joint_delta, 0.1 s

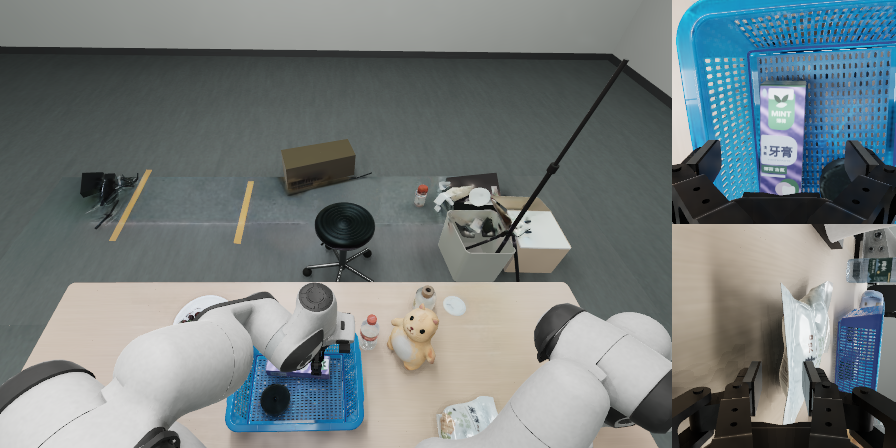R joints -37 39 -22 -122 31 90 44, 225 -458 43, -11 90 -42, -4 41 91, 29. L joints -31 -19 -1 -162 5 148 6, 325 57 169, 9 1 -100, -100 -5 -9, 85. Camera -74 1 1110, 68 4 -73, 8 -100 2

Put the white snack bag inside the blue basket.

R511486503467507522498501 L520442528480504462540500
